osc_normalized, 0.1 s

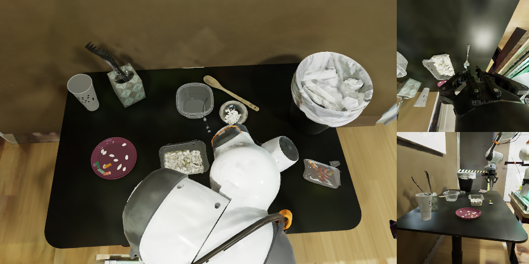R 314 -129 161, -3 42 -91, -100 -7 0, 24. Camera 33 -48 1137, 45 0 -89, 1 -100 0

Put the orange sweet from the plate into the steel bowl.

[0.047, 0.040, -0.007, -0.013, 0.007, 0.024, 0.47]
